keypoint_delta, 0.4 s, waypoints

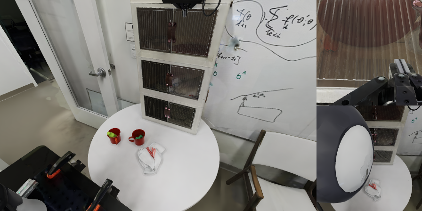R 118 53 726, 21 73 65, -95 0 30, 0. Camera 821, 0 62 78, 100 0 0

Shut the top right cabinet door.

R504498500505502496505502497
